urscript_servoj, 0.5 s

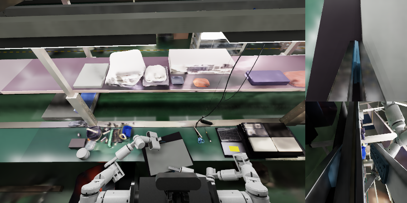R joints -56 64 -18 -79 53 -38 -100, 242 -37 35, 29 95 -7, 10 4 99, 37. L joints -116 -91 143 -83 -42 55 29, 476 -2 26, 17 -73 -66, -98 -22 -1, 0. Camera -42 73 1251, 64 2 -77, 0 -100 -3
servoj([-0.9747, 1.1214, -0.3149, -1.3856, 0.9275, -0.6603, -1.7519]) # right
rq_move(154) # right
servoj([-2.0291, -1.5839, 2.4994, -1.4420, -0.7305, 0.9512, 0.5132]) # left
rq_move(255) # left

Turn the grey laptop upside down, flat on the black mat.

servoj([-0.9667, 1.1236, -0.3158, -1.3826, 0.9281, -0.6602, -1.7413]) # right
rq_move(161) # right
